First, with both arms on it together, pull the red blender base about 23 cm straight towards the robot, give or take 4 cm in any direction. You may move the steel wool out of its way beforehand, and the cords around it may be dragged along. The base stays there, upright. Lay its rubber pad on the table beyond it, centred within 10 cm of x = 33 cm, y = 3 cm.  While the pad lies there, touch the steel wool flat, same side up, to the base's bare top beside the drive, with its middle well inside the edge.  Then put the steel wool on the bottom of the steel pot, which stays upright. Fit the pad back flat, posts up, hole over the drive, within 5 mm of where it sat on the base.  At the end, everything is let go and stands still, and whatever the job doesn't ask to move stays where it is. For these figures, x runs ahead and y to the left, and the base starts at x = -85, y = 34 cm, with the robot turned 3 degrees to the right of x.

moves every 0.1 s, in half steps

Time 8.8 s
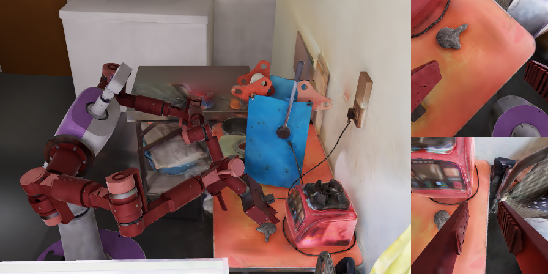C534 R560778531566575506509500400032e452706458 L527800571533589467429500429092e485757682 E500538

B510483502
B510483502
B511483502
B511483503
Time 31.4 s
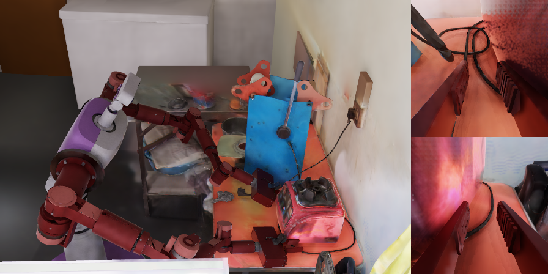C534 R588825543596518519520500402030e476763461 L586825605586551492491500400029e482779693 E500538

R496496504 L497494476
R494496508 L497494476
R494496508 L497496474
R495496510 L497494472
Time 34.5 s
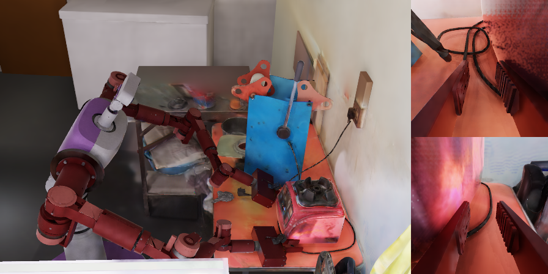C534 R588825543597518517518500402029e477763462 L586825604586551493492501400028e482779692 E500538

R496496506 L498494494 B501499495
R496496506 L496496496 B501499495
R496496508 L498496492 B501499495
R496496506 L497494488
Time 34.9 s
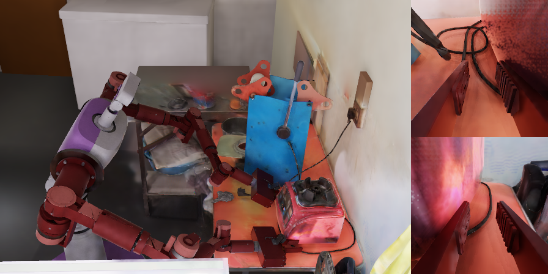C534 R588825543597518518518500402029e476763462 L585825604586551492490501400028e482779694 E500538

R496496506 L497494486
R496498506 L499494486
R498496504 L499496486
R498496504 L499496486
R498496504 L499494486
R498496504 L499494486
R496496504 L499494484
R496496504 L499494484
R498496504 L497494484
R498498504 L497494486
R496496504 L499494486
R496494504 L499494486 B501499495
R498492504 L499492486 B501499495
R498492506 L499490488
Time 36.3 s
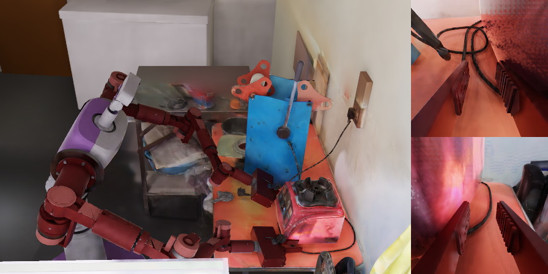C534 R588825543597518518518500402029e476763461 L585825604586551492490501401028e482779694 E500538

R498492506 L497490488
R496490504 L495488486
R494490504 L495488486
R492488504 L493488486
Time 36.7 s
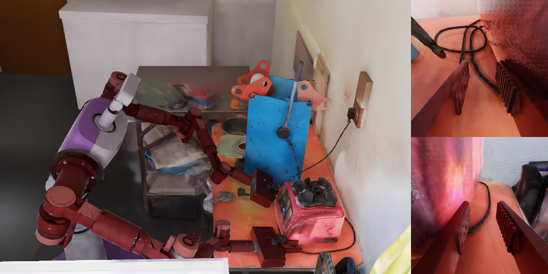C534 R587825542597518517518499402029e476762460 L584825604585552491489501401028e483779694 E500538

R490488505 L493488486
R488490505 L489488485
R486494505 L487490487
R482494505 L485490487
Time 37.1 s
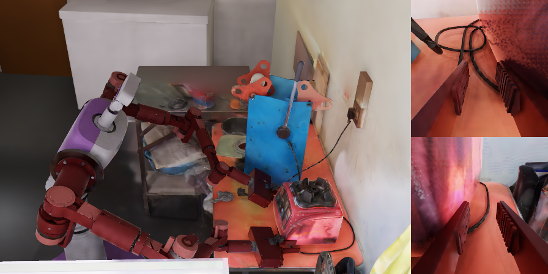C534 R585824541597518517517499402030e475762459 L582825603585551491489501401028e482779694 E500538

R480492505 L483490485
R478492505 L481492485
R478492505 L481492487
R480494505 L479492485
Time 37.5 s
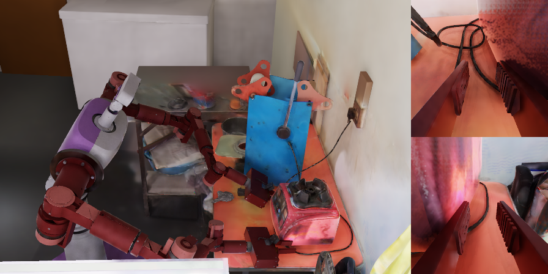C534 R581824540597518517517500401030e475761457 L578824602585551491489501401028e482780695 E500538

R480494507 L481492487
R480494507 L481494487
R479494509 L481492489
R479494509 L481492489 B500499495
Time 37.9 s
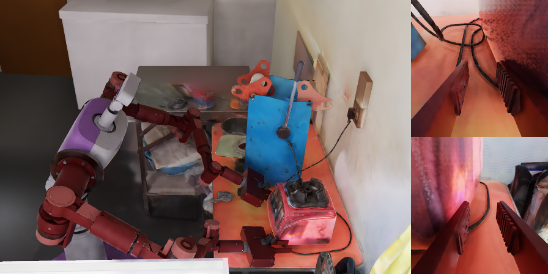C534 R577824541597518517517500401029e475761456 L575823603586551491489501401029e481780696 E500538

R481494509 L479494487
R487494509 L487494489
R495494508 L495494488
R497494510 L497494490 B500499495
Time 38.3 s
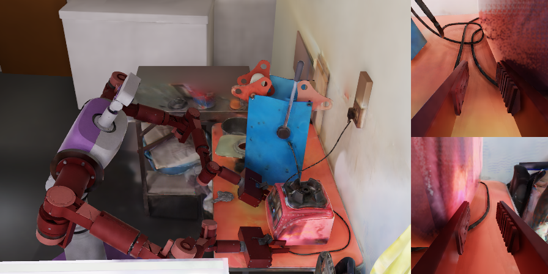C534 R575824540597518517517500401029e474761455 L573823602586551491489501401029e481781696 E500538

R499494512 L500496492 B500499493
R499494514 L500496492 B500499492
R497494516 L498494494 B500499491
R499494516 L498494496 B500499490
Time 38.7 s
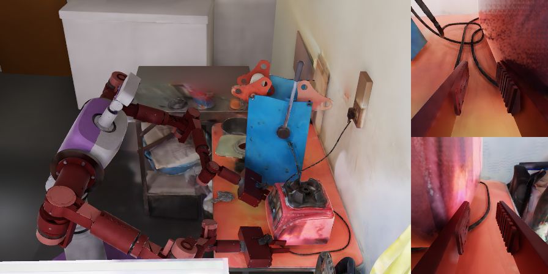C534 R575824540597518517517500401029e475761455 L572823602586551491489501401029e480781697 E500538

R499494516 L498496498 B500499490
R497496518 L498496498 B500499490
R499496518 L500494496 B500499491
R499494518 L500494496 B500499491
R497494518 L498494496 B500499492
R497494516 L498496496 B500499493
R499494514 L500496496 B500499493
